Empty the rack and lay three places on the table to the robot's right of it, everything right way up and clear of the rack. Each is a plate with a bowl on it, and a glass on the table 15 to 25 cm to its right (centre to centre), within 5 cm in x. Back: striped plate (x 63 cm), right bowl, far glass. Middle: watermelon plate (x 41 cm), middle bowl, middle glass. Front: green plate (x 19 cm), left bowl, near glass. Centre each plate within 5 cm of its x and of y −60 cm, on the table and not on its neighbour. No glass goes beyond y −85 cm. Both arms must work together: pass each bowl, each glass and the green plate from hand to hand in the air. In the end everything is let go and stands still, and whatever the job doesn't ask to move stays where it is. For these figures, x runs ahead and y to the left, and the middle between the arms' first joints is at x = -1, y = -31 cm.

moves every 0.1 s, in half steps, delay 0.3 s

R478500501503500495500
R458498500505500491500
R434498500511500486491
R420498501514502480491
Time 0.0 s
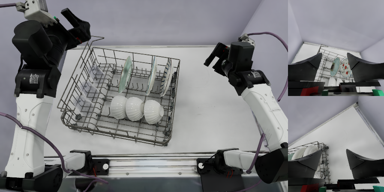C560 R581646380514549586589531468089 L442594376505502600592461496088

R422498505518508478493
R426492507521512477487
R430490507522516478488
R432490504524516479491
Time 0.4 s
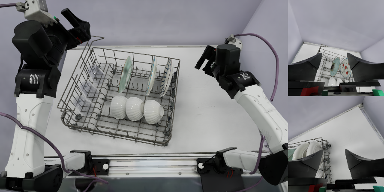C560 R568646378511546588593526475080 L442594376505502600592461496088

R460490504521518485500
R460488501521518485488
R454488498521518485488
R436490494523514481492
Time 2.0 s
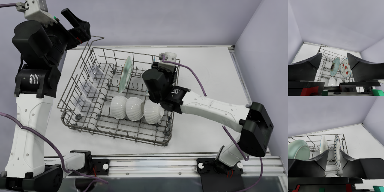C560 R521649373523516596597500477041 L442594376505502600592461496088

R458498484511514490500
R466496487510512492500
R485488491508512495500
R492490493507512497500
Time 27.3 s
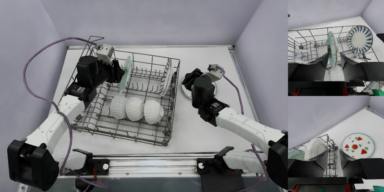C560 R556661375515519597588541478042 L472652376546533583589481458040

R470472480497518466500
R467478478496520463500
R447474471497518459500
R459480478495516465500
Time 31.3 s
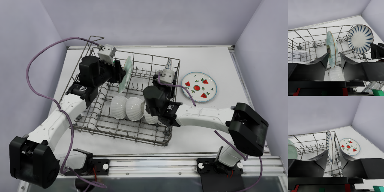C560 R528657366539503592592494461041 L474654377547533582588481457040

R505518519 L508538507
R505520519 L506538506
R505520519 L507538504
R505520519 L507536504497498498500
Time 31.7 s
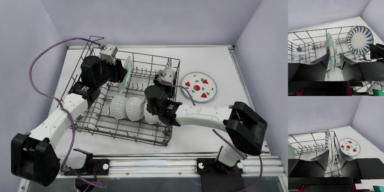C560 R530659367540504592592493461036 L475654378547532582588482456036

R505520519 L507536504
R505520519 L507538504
R505520519 L507538504
R505518519 L508538502
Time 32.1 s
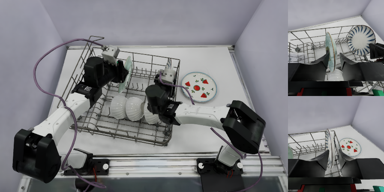C560 R530661369540504592592494460036 L477657379547532582588482456036

R506516517502496501495 L507536504498500499494
R506516517502496501495 L507536504498500499494
R508518519 L507536504
R507516520 L508538502
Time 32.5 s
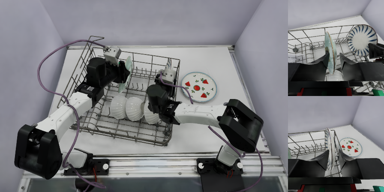C560 R531663371540504592592494460035 L478659381547532582588482456035

R505514519501494503500 L507536500
R503510514501494503500 L504530498
R501508510501494503500 L499524497
R502506508 L498522496
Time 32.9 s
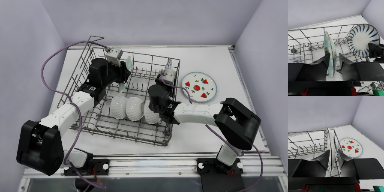C560 R532665373540504591591493460031 L480662382548532582588482456030

R502504508 L499522495
R502504508501496503470 L499524495497498498470
R503506507501496503470 L499522495496498500470
R501504505501498503481 L499512497498498499481
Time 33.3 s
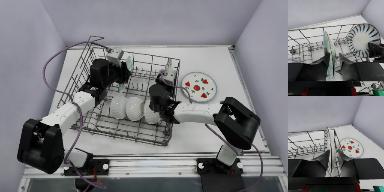C560 R532666374539504592592493461031 L480663382548531582588482455030

R508504502500500500491 L501512494496500500487
R507504504499500497491 L503512495496502500487
R505504503499500497491 L504512493496502500487
R504500505 L502506492494504499490
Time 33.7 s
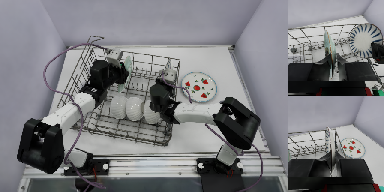C560 R531666374538504593593495462011 L479664383546531583589482458014

R504496505497502493491 L501500494492506498490
R502494504497502493491 L501498494492506498490
R501490505496502491491 L500492493491508495490
R499486506494502490491 L500486493490508494490
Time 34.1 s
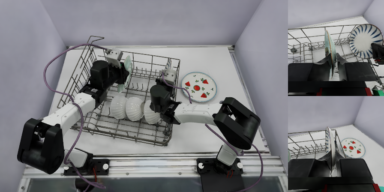C560 R532666374538503593593496463011 L479664383546530584589482458014

R499484506494502490491 L500484493490510494490
R499480506494504487491 L499482495489508491490
R499476506494504487491 L496480495488508488490
R497474505493504484491 L498478496488508486490
R497474505493504484491 L498476496487506483490
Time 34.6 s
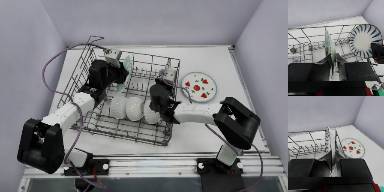C560 R531666374537504593593493463011 L478663383547531583588480457014

R495472504494506483491 L497476498487506483490
R495472504494506483491 L497474498487506483490
R493472503493506480491 L496474500487506483490
R495472501494506483491 L495472501486506480490
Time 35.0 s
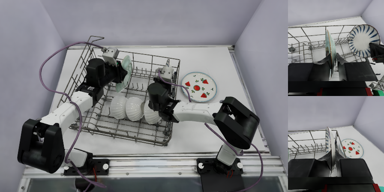C560 R530665375537505593593488464011 L477663383549532581587475457013

R493472500494506483491 L493472503486506480490
R493472500493506480491 L495470501488506481490
R493470500493508480491 L496468502488506481490
R493470500493508480491 L495468501488506481490
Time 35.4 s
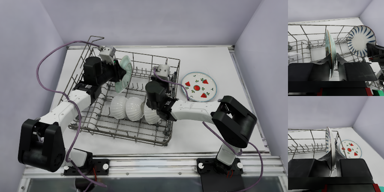C560 R528664376536505593592481465011 L475663383551532580585468459013

R496468500493508480491 L493464503488506481490
R497468498493510480491 L493462503490508482490
R499466497495510481491 L497458501491508483490
R501466498495510481491 L498452499495508485490
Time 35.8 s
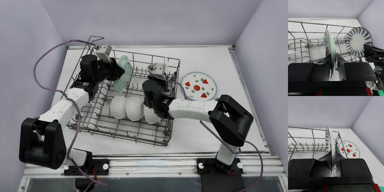C560 R526664377536505593591474467011 L473662384553533578583460461013

R505466496496512484491 L501448498498508487490
R508464495498512485491 L504442498501508491490
R509462493498512487491 L507436500502508492490
R511460493499512490491 L510432499505508491490
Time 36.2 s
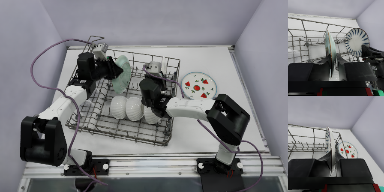C560 R524663378535505593589467468011 L472662385554535576581454464013

R513458494500512493491 L512426500508508491490
R513456494500512493491 L512422500510508492490
R513458494501512494491 L513420501511508490490
R514454492501512494491 L515416502512508491490
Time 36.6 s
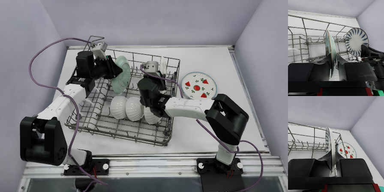C560 R523663378535505594588463470011 L471662384554538575581452466013

R516450493502512497491 L517410503513508489490
R516444493502512497491 L518406501515508490490
R519440492504514498491 L520400502516508489490
R519436492504512500491 L521396503519508488490
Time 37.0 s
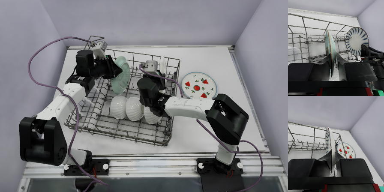C560 R523662378535505594587461470011 L471661384554540574581452467013

R516430493507512504491 L522392506521508489490
R516428493506512506491 L522394506523508488490
R519424492508512507491 L521396508523508488490
R519420492508512507491 L521398508523508488490
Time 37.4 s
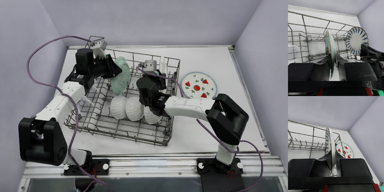C560 R523661378535506593585457471011 L471661383553543573582451469013

R520418491511512509491 L521396508523508488490
R521412492510512511491 L521398508523508488490
R521410492512512512491 L521398508524508487490
R521410492512512512491 L521402508524508487490
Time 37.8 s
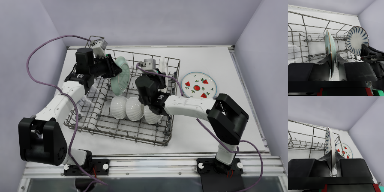C560 R523660378535507593584454471011 L471661383553543573582451469013

R522414490513512513491 L520412505523508488490
R522418490512512514491 L518428501521508492490
R522420490512512514491 L515448498517508494490
R522420490512512514491 L512466496512508496490
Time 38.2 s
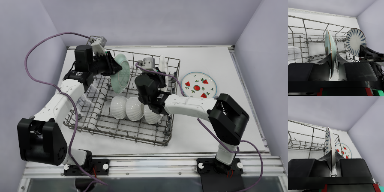C560 R523659378535507593584453472011 L471656384554541574581450469013

R522420490512512514491 L504484500508504498490
R521426492512512512491 L496504502
R516448493508508510491 L490518506497496505490
R507478497504504505491 L487524506494494506490
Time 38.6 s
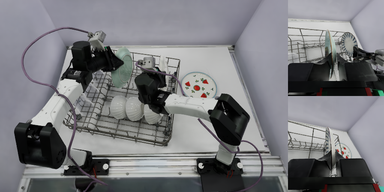C560 R523657378536506593584454471011 L474647384559532574577450461014

R497506501 L487524506494494506490
R491518504 L487522506494494506490
R490518506 L488522504495494504490
R491518504 L488522504495494504490
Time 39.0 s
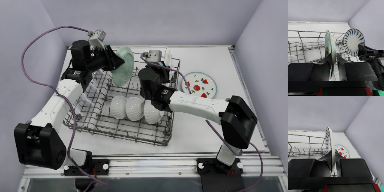C560 R526647377541503591584461463011 L475645384561530574576449458014

R491518504 L490522506495494504490
R491518504 L490520506495494504490
R491516504 L490520506497496505490
R491516504 L492518505
R493514503 L495514504
R495508501 L495512504
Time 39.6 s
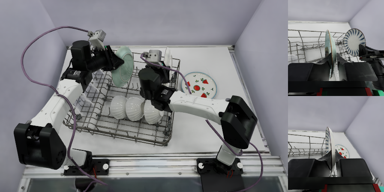C560 R526647377541503591584461463011 L475646384559531574576450460014

R498504499 L496510502
L497506501
hold
hold
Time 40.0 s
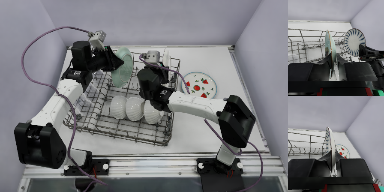C560 R525648377540504592584460465011 L474647384558532575578451461013

hold
L503498499
L503498499
R503476499 L503498499
R503452499 L503498499
R510424499503502507491 L503498499
R516396500505502515491 L503496499
R522386499509502520491 L503496499
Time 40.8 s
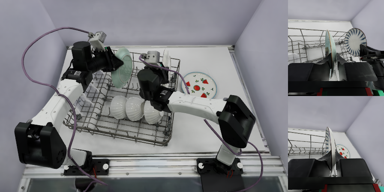C560 R525649377540504592585459465011 L474648384558533575578451461013

R543382507514502534491 L503496499
R562386514516500544491 L503496499
R555408514515498541491 L503496499
R559420526511494544491
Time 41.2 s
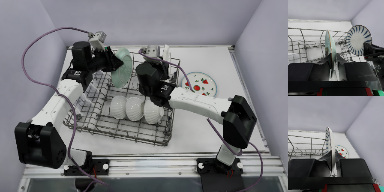C560 R525641378540505592585461465011 L474648384558533575578451461013

R556434536509490547491
R547442538507486544491
R552446545507484546491
R556448547506482548491
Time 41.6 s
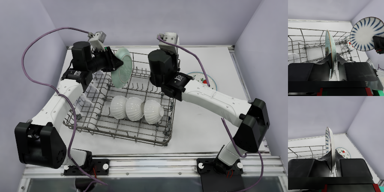C560 R535632382540508591590477462011 L473648384558533575578451461013

R548444548508480549491
R552444550506480552491
R549444550509478555491
R541442545510476553491
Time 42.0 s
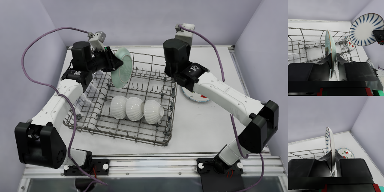C560 R545633390535517592594490466011 L473648384558533575578451461013

R541448548510478553491 L500482500
R537452550512480554491 L500464500
R533454550513480552491 L500452500
R530462555513484552491 L505436499502502504490
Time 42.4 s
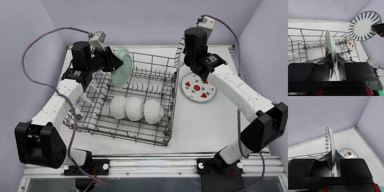C560 R556634399527527592595507470011 L473648384558533575578451461013

R523470563516486551491 L508424498507502509490
R520476572518488552491 L511422497511502513490
R502468559519490542491 L508444498508502514490
R500472563521492538491 L509470496511502521490
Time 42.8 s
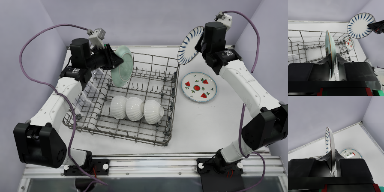C560 R567637405518535592593524472011 L474643384559532574577450460013

R499476567522492537491 L509492496514502527490
R506484576523494539491 L514500497517504534490
R504478568523494535491 L509496501519502530490
R507486567523496532491 L507492504523502532490
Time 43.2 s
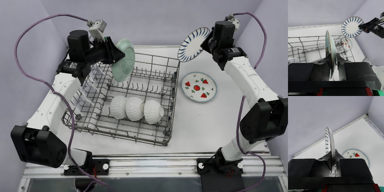C560 R573644412513539591587539471011 L477635383562530573576454455013

R502490567523494532491 L503488507525500532490
R500496574526492534491 L507488504530502536490
R495482567528492531491 L504486505525500532490
R497486563528492531491 L504486505527500533490
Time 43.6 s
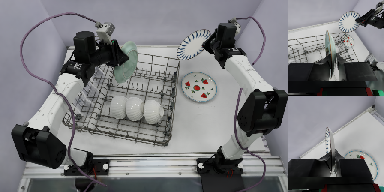C560 R578652419509543590581549468011 L481637381563533570577463448013

R498488562528492531491 L502486504529500534490
R498498566529492534491 L504486505532500536490
R493492559528492531491 L502484504528500531490
R494502552526490530491 L500484504528500531490
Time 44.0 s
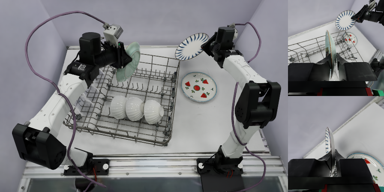C560 R579662425504545589576557468011 L485637380564533569577476441013

R494504550525488532491 L500486504530500532490
R495504555529488534491 L502486504535500535490
R494490550528490531491 L501486503530500532490
R499498544525490532491 L501488503533500531490
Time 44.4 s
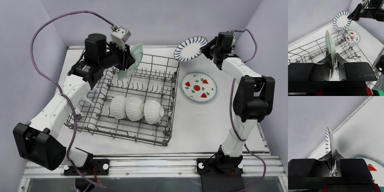C560 R581673430499545589569565468011 L489638379564534568575488435013

R501500540525488536491 L498488503534500532490
R505504543526486539491 L501490503537500536490
R504494537524488533491 L498486503534498529490
R514498532522490537491 L500480504538500530490
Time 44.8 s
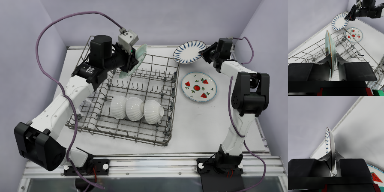C560 R583684434493545589562572468011 L492638378565535567572501430013

R519492530520490540491 L500480504542500532490
R524486533523490544491 L500478504543502533490
R533496531521492543491 L503476502547502535490
R537498531519494542491 L506472501551504535490
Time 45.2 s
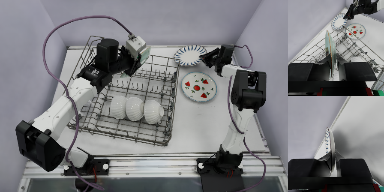C560 R588696436487545588551579467011 L496641376565537566566514427013

R529482534523494535491 L502468504550502532490
R518494529521494524491 L504468500556504536490
R505508524519494516491 L507466500559506538490
R495520520516494508491 L511466497564506541490
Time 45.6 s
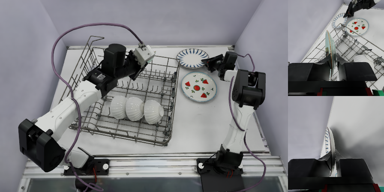C560 R594705437479542588535588466011 L501644374566538565557530424013

R492532516513496505491 L513464494568508543490
R493526512510496503491 L512462496570508542490
R496520507 L508460498571508540490
R495520504497496498514 L507456500574506540490
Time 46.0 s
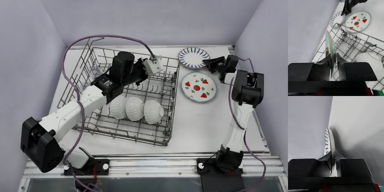C560 R596708439476535591528592472011 L506649370567539563543549424013

R496520502492498493500 L507454500575506538490
R496522502491496488511 L508452498575506538490
R502526501488498481500 L508454498573506537490
R509524496482498471506 L503450502568502531490
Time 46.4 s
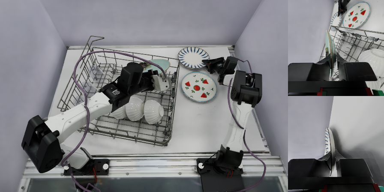C560 R596709440475531592528593476016 L512653366569538562523569431013

R513522494479500462507 L498448508562500525490
R527518486476502455514 L489446514551494516490
R541518478472504453510 L483446520542490511490
R557498471472504460513 L478448522533486508490
